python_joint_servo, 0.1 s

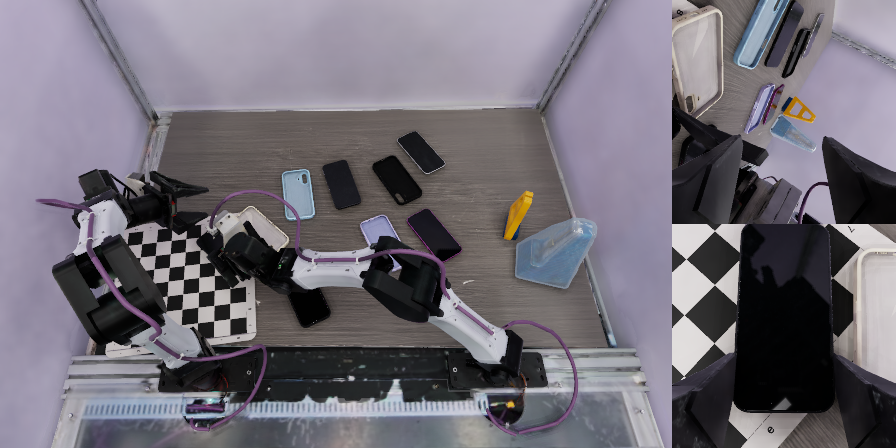R joints 70 138 101 4 17 12, 260 269 33, 55 65 -53, 75 -66 -4, 72. L joints 31 92 60 -35 57 -40, 339 326 161, 61 -61 -50, 51 -18 84, 60. Camera -162 16 953, 48 1 -87, -1 -100 -2
right.servo_j([1.215, 2.413, 1.762, 0.072, 0.296, 0.215])
right.gripper.move(0.072)
left.servo_j([0.541, 1.600, 1.055, -0.618, 0.998, -0.706])
left.gripper.move(0.060)

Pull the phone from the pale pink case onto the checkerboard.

right.servo_j([1.226, 2.463, 1.867, 0.129, 0.375, 0.182])
right.gripper.move(0.058)
left.servo_j([0.537, 1.588, 1.032, -0.626, 0.995, -0.699])
